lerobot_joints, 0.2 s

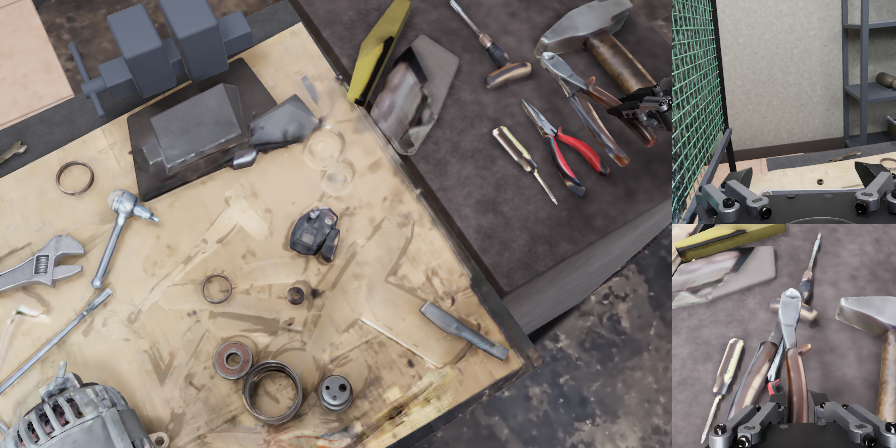R joints -59 -31 -32 98 101 6 -27, 331 -606 88, 57 7 -82, 12 -99 0, 18. L joints 99 -61 -72 -136 -40 33 21, 421 320 250, 93 -27 -24, -28 -96 -2, 90. Camera 170 -22 846, 31 -24 -92, -61 -79 0
{"right_j1.pos": -59.3, "right_j2.pos": -30.8, "right_j3.pos": -31.9, "right_j4.pos": 97.6, "right_j5.pos": 101.0, "right_j6.pos": 5.6, "right_j7.pos": -27.4, "right_grip.pos": 21, "left_j1.pos": 99.2, "left_j2.pos": -61.3, "left_j3.pos": -72.2, "left_j4.pos": -136.4, "left_j5.pos": -40.3, "left_j6.pos": 33.2, "left_j7.pos": 20.8, "left_grip.pos": 100}

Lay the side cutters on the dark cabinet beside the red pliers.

{"right_j1.pos": -60.4, "right_j2.pos": -26.3, "right_j3.pos": -33.3, "right_j4.pos": 89.7, "right_j5.pos": 101.9, "right_j6.pos": 5.4, "right_j7.pos": -29.6, "right_grip.pos": 0, "left_j1.pos": 99.2, "left_j2.pos": -61.3, "left_j3.pos": -72.2, "left_j4.pos": -136.4, "left_j5.pos": -40.3, "left_j6.pos": 33.2, "left_j7.pos": 20.8, "left_grip.pos": 100}
